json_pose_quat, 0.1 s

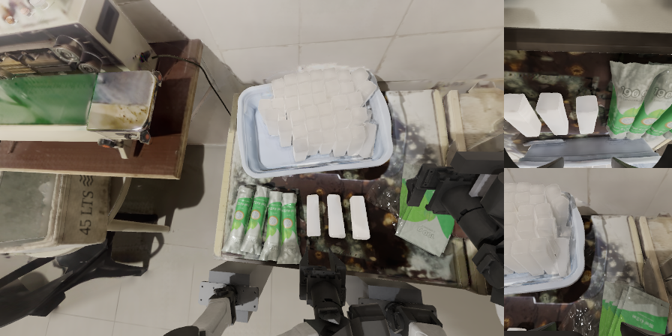R 335 -259 217, 74 -3 -67, -4 -100 1, 74. L 170 -25 133, 45 3 -89, -2 100 3, 55. Camera 237 40 764, 24 19 -95, 4 -98 -18
{"right": {"position": [0.335, -0.259, 0.217], "rotation": [0.012, 0.913, -0.014, 0.407], "gripper": 0.074}, "left": {"position": [0.170, -0.025, 0.133], "rotation": [0.233, -0.006, 0.972, 0.016], "gripper": 0.055}}

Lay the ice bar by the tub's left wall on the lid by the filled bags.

{"left": {"position": [0.169, -0.028, 0.143], "rotation": [0.246, -0.007, 0.969, 0.011]}}
